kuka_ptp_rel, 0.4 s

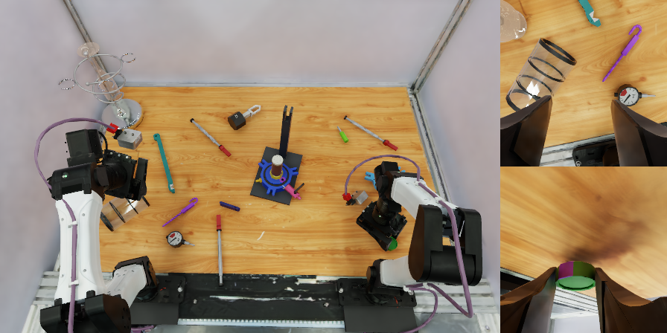R joints -6 81 37 -54 5 -50, 139 -360 25, -15 -7 -99, 70 -71 -5, 38. L joints 15 57 61 -63 16 26, 218 327 203, 55 -14 -82, -25 -97 0, 55. Camera -163 7 962, 50 3 -86, 2 -100 -2

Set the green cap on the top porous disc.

R: PTP_REL {A1 0.88, A2 -17.41, A3 3.75, A4 -5.37, A5 -9.22, A6 6.31}
R: GRIP(0.0)
L: PTP_REL {A1 0.06, A2 -0.25, A3 0.06, A4 0.10, A5 0.61, A6 -0.37}
L: GRIP(56.0)
